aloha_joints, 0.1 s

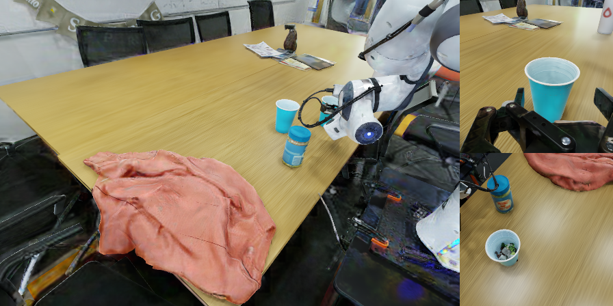R joints 56 43 -69 -148 -128 144 13, 428 -315 132, 44 -86 -24, -89 -46 0, 88. Camera 260 678 570, 44 -66 -61, -80 -59 6
[0.971, 0.752, -1.211, -2.579, -2.226, 2.514, 0.233, 1.00]

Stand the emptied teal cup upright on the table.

done
